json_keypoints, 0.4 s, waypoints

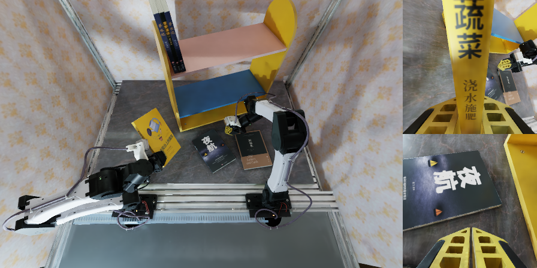R 344 -141 55, -14 71 -69, 96 26 8, 0. L 157 161 203, 77 -38 -51, -1 -81 59, 12. Camera -112 1 854, 48 0 -87, -1 -100 0
{"right": {"points": [359.9, -226.2, 137.5, 334.0, -143.1, 54.3, 353.2, -137.9, 56.0]}, "left": {"points": [64.1, 207.2, 264.1, 156.7, 148.7, 212.7, 157.0, 174.2, 194.0]}}

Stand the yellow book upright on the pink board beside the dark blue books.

{"right": {"points": [351.0, -231.1, 131.6, 311.3, -151.2, 50.7, 330.2, -144.6, 50.5]}, "left": {"points": [59.4, 168.3, 310.5, 169.9, 130.6, 281.0, 170.8, 147.3, 270.0]}}
